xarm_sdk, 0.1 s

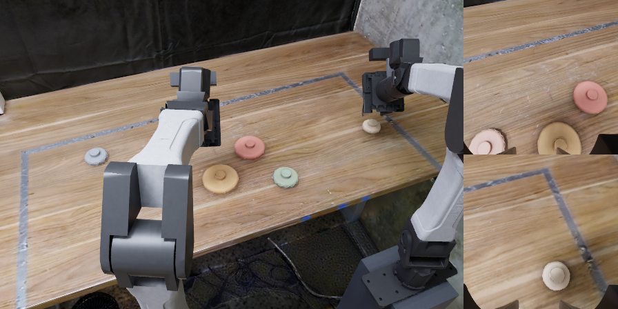R 386 -411 96, 64 -23 -73, -33 -94 0, 48. L 396 76 148, 69 -23 -69, -32 -95 0, 48. Camera -200 230 746, 65 -25 -72, -37 -93 0
right.set_servo_cartesian([386.3, -411.2, 96.4, 179.6, -42.9, -19.3])
right.set_gripper_position(550)
left.set_servo_cartesian([396.2, 75.9, 147.8, 179.8, -46.6, -18.4])
left.set_gripper_position(550)

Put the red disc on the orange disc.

right.set_servo_cartesian([393.5, -433.7, 73.8, 180.0, -41.9, -23.8])
right.set_gripper_position(543)
left.set_servo_cartesian([409.1, 41.4, 127.8, 179.5, -46.0, -21.8])
left.set_gripper_position(578)
